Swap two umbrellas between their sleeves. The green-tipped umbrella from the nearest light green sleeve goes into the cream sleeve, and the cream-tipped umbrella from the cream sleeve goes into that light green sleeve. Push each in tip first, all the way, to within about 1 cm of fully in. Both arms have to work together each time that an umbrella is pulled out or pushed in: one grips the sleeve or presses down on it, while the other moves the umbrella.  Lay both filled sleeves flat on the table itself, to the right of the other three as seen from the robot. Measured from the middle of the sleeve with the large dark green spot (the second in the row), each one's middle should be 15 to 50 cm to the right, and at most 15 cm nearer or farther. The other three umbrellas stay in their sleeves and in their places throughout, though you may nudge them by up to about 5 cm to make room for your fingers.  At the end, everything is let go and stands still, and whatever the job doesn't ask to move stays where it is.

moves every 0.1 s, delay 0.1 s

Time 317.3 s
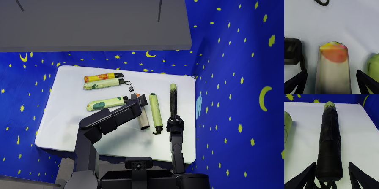C564 R553818364507542590600498493054e565800245 L493814390504584555594478525081e433752329

R497501502 L506509495
R497500500 L506508495
R497500500 L506508495
R497500500 L507507494
R497500500 L506507494
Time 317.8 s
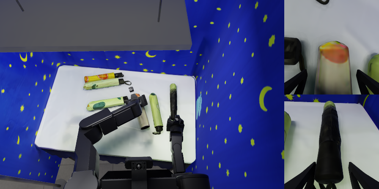C564 R553818365507543590600498493054e565800246 L493815390504584555594479526081e433752328

R497500500 L505506495
R498500500 L501504498
hold
hold
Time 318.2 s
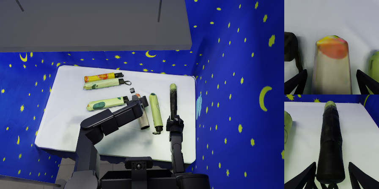C564 R553818365507543590600499493054e564800246 L495816389504584554594479525081e434753328

hold
hold
R500500500500500500460 L501500500500501499468
R500500500500500500460 L501500500500501499468
R500500500500500500461 L498500500499500500481
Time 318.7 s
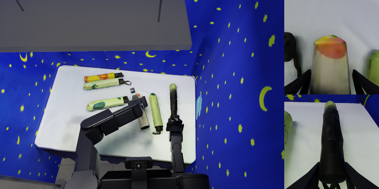C564 R552818365507543590600499493040e564800246 L495816389505583555594478524053e434753328

R500500500500500500462 L498501499
R500500500500500500462 L498501499
hold
L498501500500500500507
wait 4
R500498500
R500497500
R500491498
R500486496502500500490
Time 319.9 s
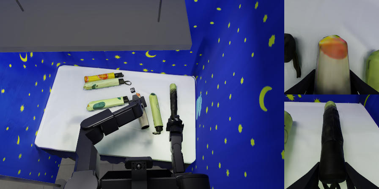C564 R552818365506543590600499493040e564800245 L495816389505584555595478524052e434753328

R499478492504500500490
R499471489506500499490
R498467484507500499490
R498467481507500499490
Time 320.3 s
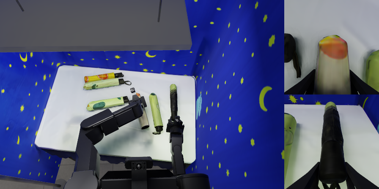C564 R552814361506542590600500493040e564800242 L495816389505584555595478524052e434753328

R497473473507500499490
R496479466506500499490
R496485466504499498490
R496487466503500498490
